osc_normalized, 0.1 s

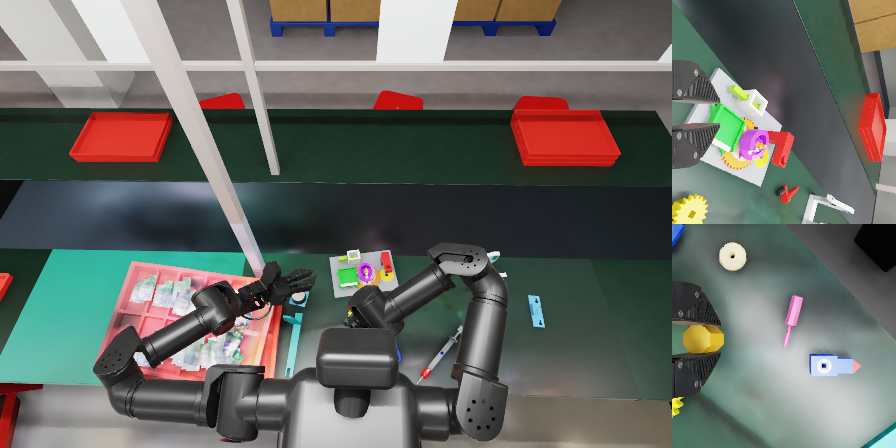R 252 -23 65, 0 0 -100, 67 74 0, 25. L 421 137 174, 55 -65 -53, -77 -64 0, 19. Camera -89 12 1319, 53 3 -85, 3 -100 -2

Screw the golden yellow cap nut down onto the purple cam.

[0.027, 0.007, 0.021, -0.004, 0.002, 0.002, 1.00, 0.000, 0.000, 0.000, 0.000, 0.000, 0.000, 0.64]
